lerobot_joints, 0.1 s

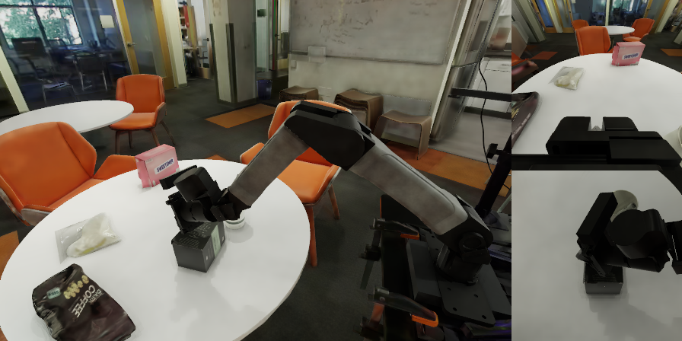R joints 6 145 93 24 22 13, 624 6 98, 85 -30 -44, -34 -94 -2, 0. Camera 224 456 573, 31 -82 -49, -94 -35 -3
{"j1.pos": 5.6, "j2.pos": 145.5, "j3.pos": 93.2, "j4.pos": 24.0, "j5.pos": 22.2, "j6.pos": 13.0, "grip.pos": 0}

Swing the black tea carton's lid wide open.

{"j1.pos": 5.1, "j2.pos": 141.4, "j3.pos": 89.5, "j4.pos": 21.6, "j5.pos": 21.4, "j6.pos": 12.3, "grip.pos": 0}
